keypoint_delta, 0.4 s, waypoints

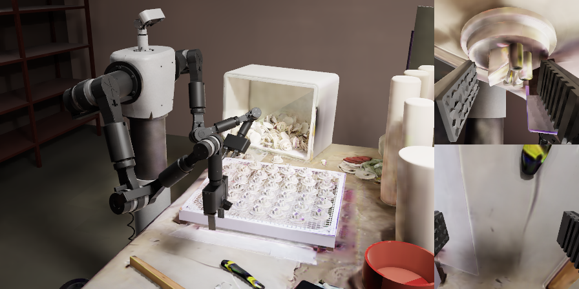R -2 763 1327, 2 100 -2, -34 -1 -94, 80. L 53 878 2165, -48 70 -53, 74 1 -67, 43. Camera 911, 0 34 94, 100 0 0

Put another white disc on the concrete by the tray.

R500500500500500500500500500 L498501498467499527531499470
